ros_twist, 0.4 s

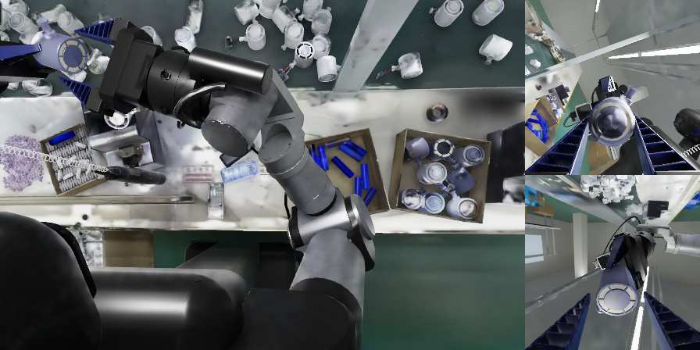R 377 114 425, 34 92 -19, -94 33 -9, 71. L 392 154 421, 10 -96 26, -33 21 92, 54. Camera 154 -198 855, 10 6 -99, 0 -100 -6

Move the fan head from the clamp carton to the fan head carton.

right_twist: {linear: {x: 0.007, y: 0.017, z: -0.003}, angular: {x: 0.00, y: 0.00, z: 0.00}}
right_gripper: {position: 0.068}
left_twist: {linear: {x: 0.000, y: 0.000, z: 0.000}, angular: {x: 0.00, y: 0.00, z: 0.00}}
left_gripper: {position: 0.013}
